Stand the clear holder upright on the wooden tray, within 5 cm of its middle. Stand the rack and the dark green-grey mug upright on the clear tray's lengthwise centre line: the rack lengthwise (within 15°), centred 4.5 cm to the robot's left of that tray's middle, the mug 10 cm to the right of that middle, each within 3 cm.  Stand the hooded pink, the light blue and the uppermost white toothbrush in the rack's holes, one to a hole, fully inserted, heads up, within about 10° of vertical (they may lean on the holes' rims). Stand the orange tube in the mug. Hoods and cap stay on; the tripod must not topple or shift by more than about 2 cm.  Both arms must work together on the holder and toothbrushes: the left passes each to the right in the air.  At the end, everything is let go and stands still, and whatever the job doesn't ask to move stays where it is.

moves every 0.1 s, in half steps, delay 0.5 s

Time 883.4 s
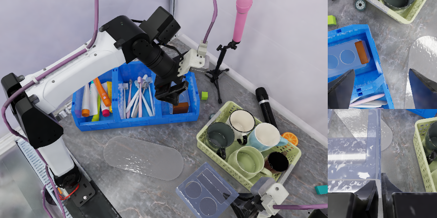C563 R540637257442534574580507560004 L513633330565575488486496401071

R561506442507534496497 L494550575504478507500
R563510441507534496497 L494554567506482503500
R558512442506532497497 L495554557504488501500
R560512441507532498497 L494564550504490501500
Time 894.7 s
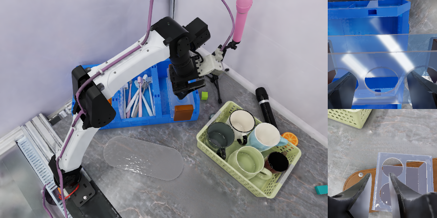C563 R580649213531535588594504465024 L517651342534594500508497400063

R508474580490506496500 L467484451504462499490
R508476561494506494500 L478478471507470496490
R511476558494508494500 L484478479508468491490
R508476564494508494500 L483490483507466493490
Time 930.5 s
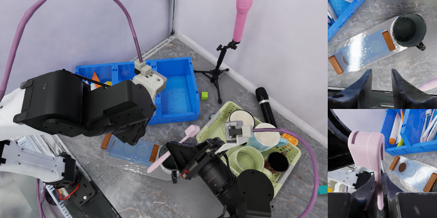C563 R504617285444508582560572534006 L486621297538581544579496438023

R467534499513510463495 L503520583505466480500
R455536506513512463495 L503522583508466477500
R451532511515512464495 L503524581508466477500
R445536519515512467495 L503524581508466477500
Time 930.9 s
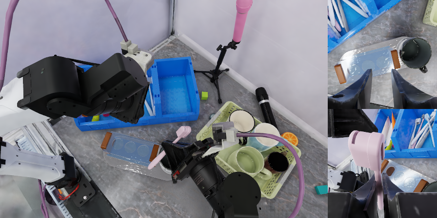C563 R501617286448508585573555540006 L483622311534578553589491456023

R448546531514514469495 L506520581509466476500
R444554538512516470495 L504522585509464476500
R460542530509514476495 L507514568510472479500
R458524532514514477495 L505512569510470479500
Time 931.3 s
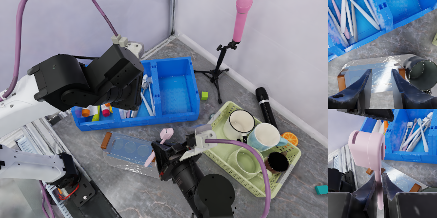C563 R491620287450510586582538543006 L480629322527577558595488471023

R457506536518514478495 L504516573508470480500
R443500542521512476495 L497528583508464480500
R452502532517510480495 L501524571507470484500
R457512533514510480495 L507540568503474486500
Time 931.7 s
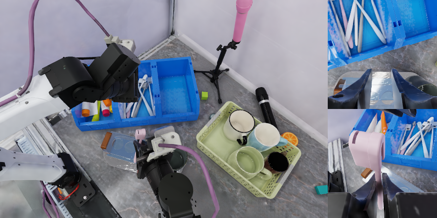C563 R480629290454514588587524542006 L478635331522575563598483486023

R464514540514510483495 L510550568500476486500
R456514549515510484495 L504564573497474486500
R460524553513508487495 L512578559488482486500
R466528553508506491495 L523582542483492486500
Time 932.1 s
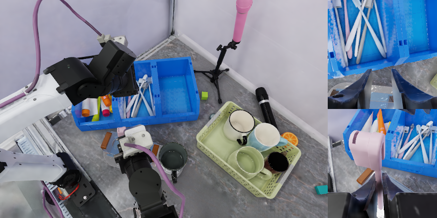C563 R471631294457513589590513541006 L476638338519573566597477498023

R478522551506506497495 L529576531481500485500
R495506537506506500495 L532580522480504486500
R502494518504504501495 L531584519480506486500
R506486506 L530574518483506489500
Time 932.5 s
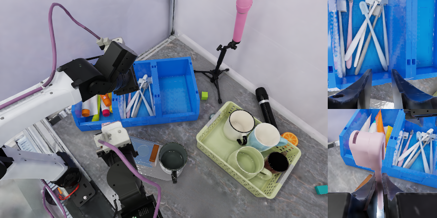C563 R463635300460512591592502540006 L475647345513574565596474510023

R506482506506502503495 L527568518490504490500
R504484504 L524556518497502492500
R504484504 L522550518503500491500
R506488503 L519536521504498493500
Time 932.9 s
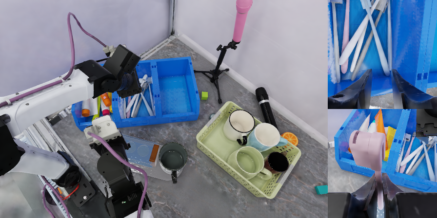C563 R459641307462513592592498538006 L477662347515582555595473514023

R506490503 L519530521504498493500
R503494500 L519526521504498493500
R500496500 L517528517503498494500
L514530514
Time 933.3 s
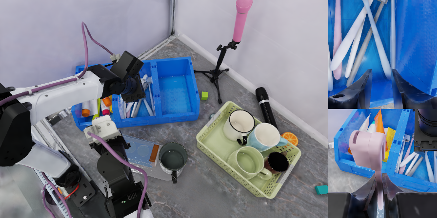C563 R459641307462512592592498538006 L478671347518585550595472514023

L514526514
L513524515
L512524514
L510524513
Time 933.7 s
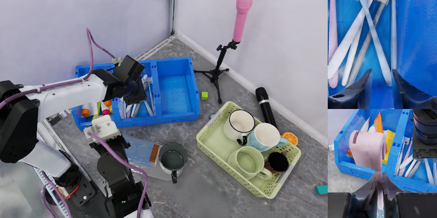C563 R459640307462510592592498538006 L480675348519584550595471514023

L509520511
L510514513
L510508513
L509508511
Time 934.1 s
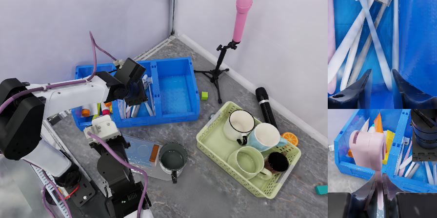C563 R459640307462510592592498538006 L480678348519584550594471514023

L507508510
L507508510
L507508510
L504504507
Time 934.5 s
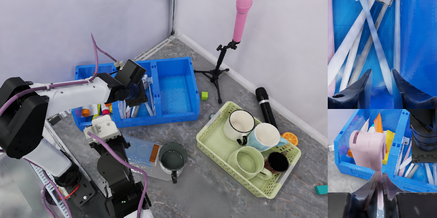C563 R459640307462510592592498538006 L480679349519584550594470514023

L503500506
L503496503
hold
hold
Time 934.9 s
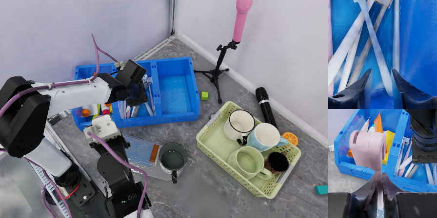C563 R459640307462510592592498538006 L481680349519584551594470515023

hold
R501510499500500497495 L500506503500498500500
R499520499 L502512507500496500500
R499534499 L503520506
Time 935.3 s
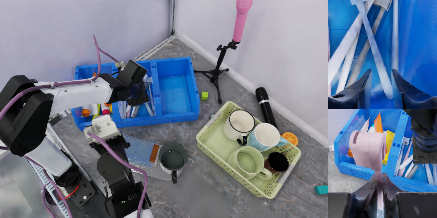C563 R459640307462510592592498538006 L481681350519584551594469515023

R500548500 L504526504
R501564499 L503526503
R503584497494502494495 L501526501
R504588496493502493495 L499520499
R501588496491502492495 L497514497
R500578494493500493495 L497508497
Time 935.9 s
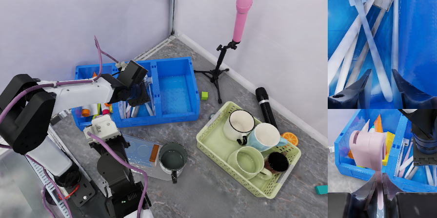C563 R459638308462508592593498538006 L482682350519584551594469516023

R498572493494500494495 L497508497
R498568490493500493495 L496508496
R498570490493500493495 L496508496
R496570490493500493495 L494508497
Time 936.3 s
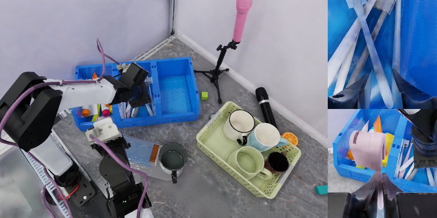C563 R459643308463507593593498537006 L482685351519584551593468517023

R494574489493498493495 L496506499
R494578489490498493495 L494504500
R494576489490498493495 L496502501
R494570489490498493495
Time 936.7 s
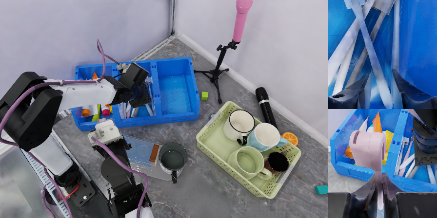C563 R459644308463506593593498537006 L483685351520583551593468516023

R496564487490498493495
R496558487490498493495
R497558489490498493495
R497552489491498494495
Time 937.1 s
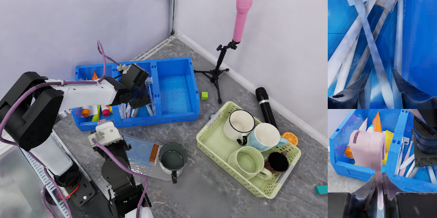C563 R459646308463505593593498537006 L482686350519584551594469517023

R498538493494500494495
R500516497
R500494500
R501488501
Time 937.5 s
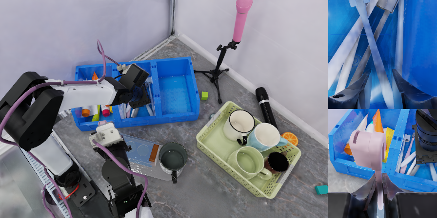C563 R458650308463507593593498537006 L482686351519584551594469517023

R503488503
R501490501
R501490501
R501490501
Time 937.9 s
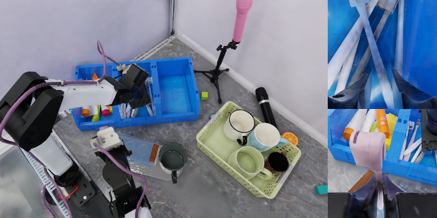C563 R458656306463512592593497538006 L482686351519584551594469517023

R501492501
R501492501
R500492503
R499492501
R500492500
R501492501
R501492501
R499492501
R499492501
R499492501
R499492501
R496494499 L501500499500500500476
R491494494 L501500499500500500476
R487496493 L500500500500500500486
R483498489501498501495 L496502496500500503490
R481498488 L496502496500500503490
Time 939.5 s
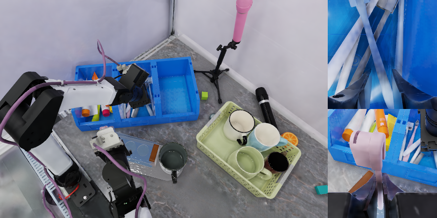C563 R458656307463511592593496537006 L482686351519584551594469517023

R481500488 L496502496500500503490
R487502490 L496502496
R493502493 L496502496
R497504494 L496502496
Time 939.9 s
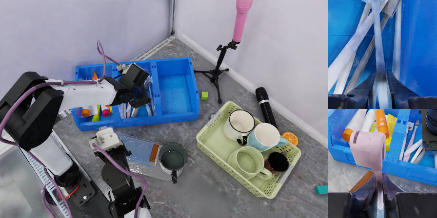C563 R457656306463511592593496537006 L483686351519583552593468517010

R499504496 L496502496
R499504496 L496502496
R499504496 L496502496
R499506496 L496502496
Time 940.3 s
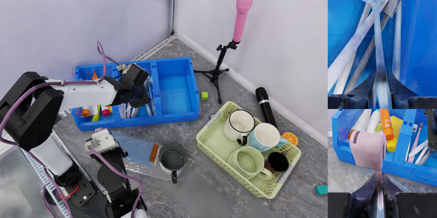C563 R455655305463510592592496538006 L483686351519583552593468517010

R499506496 L496502496
R499506496 L496502496
R500508494 L496502496
R500506494 L496502496
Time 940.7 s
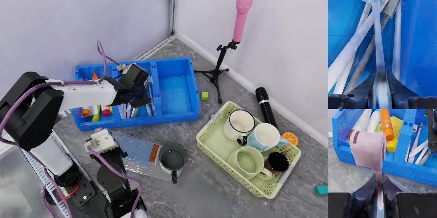C563 R455655305463510592593496538006 L483686351519583552593468517010

R500506497 L496502496
L496504496
L496504496
L496504496
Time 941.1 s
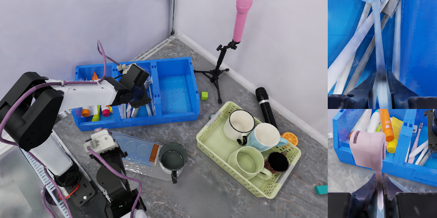C563 R455655305463510592593496538006 L483686351519583553593468517010

L496504496
L497504497
L497504497
R499506499 L497504497
